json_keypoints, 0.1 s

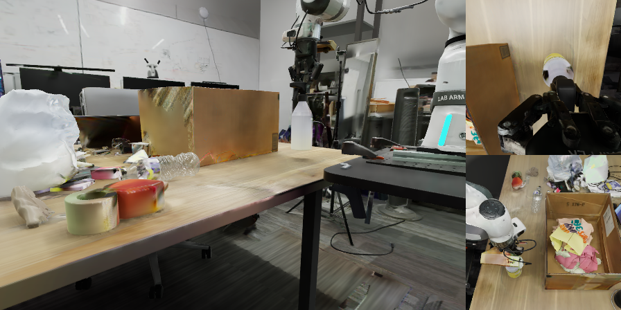R 451 23 256, 0 3 -100, -100 3 0, 26. Camera -143 883 199, 74 -65 -18, -66 -75 0
{"arm": {"points": [450.8, 20.1, 376.1, 473.7, 22.4, 256.2, 427.9, 24.0, 256.2]}}

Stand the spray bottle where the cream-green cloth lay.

{"arm": {"points": [459.5, 8.4, 351.2, 469.2, 7.9, 231.2, 449.0, 8.6, 231.3]}}
